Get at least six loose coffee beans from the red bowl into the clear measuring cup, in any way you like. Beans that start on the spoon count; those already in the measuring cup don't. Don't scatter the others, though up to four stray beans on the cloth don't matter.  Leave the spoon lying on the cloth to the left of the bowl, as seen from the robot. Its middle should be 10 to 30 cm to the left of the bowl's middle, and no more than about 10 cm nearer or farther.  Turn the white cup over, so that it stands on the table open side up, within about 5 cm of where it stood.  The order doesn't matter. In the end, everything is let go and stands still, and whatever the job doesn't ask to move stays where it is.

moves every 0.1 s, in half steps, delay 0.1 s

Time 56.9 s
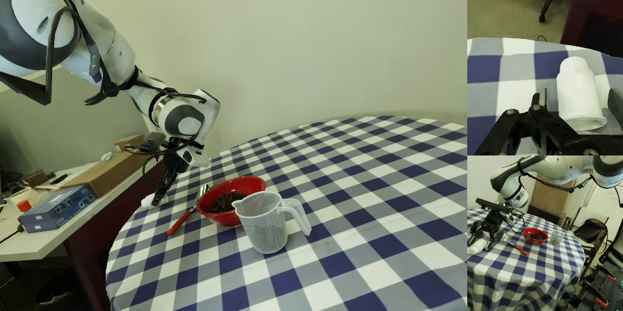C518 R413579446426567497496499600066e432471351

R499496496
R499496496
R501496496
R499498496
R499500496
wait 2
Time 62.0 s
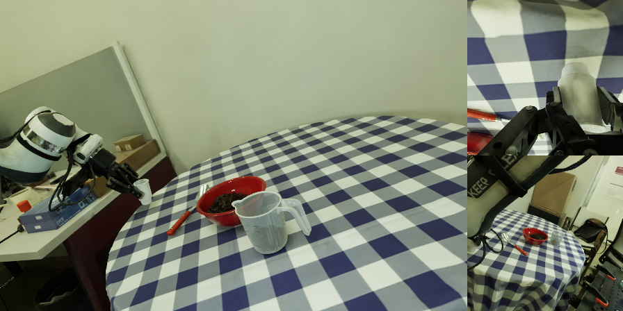C518 R408571448551586503496499600041e370453344

R518522501498498477490
R522520502495498481490
R520516499494498485490
R516510499496500489490
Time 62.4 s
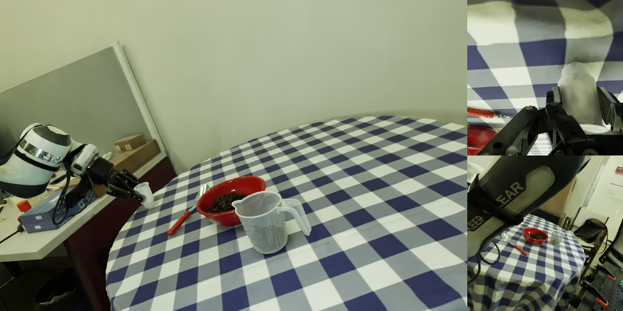C518 R408574448559580504496498600041e365459344

R513506496495500493490
R511502494495498493490
R511502494495498495490
R511502492495498495490
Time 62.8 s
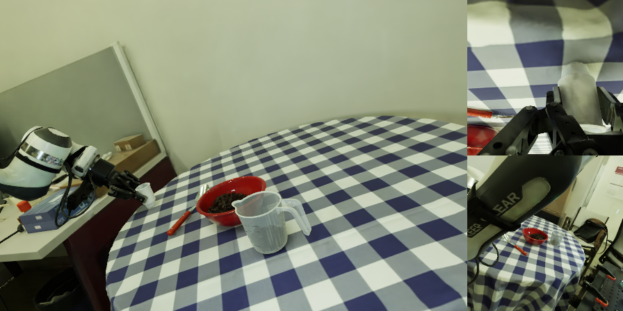C518 R409575449561579505496498600041e364461344

R511502492495498495490
R510502491495500495490
R507502495
hold
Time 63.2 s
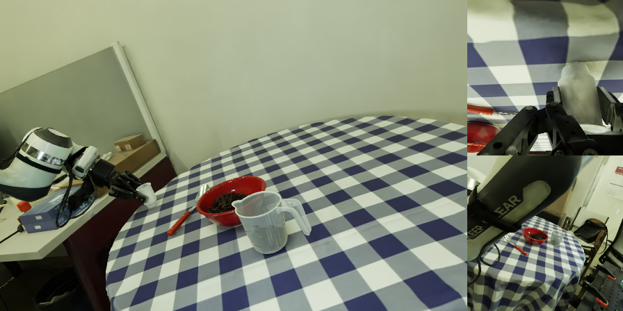C518 R410575448563578503496499600041e364461344

hold
hold
hold
hold
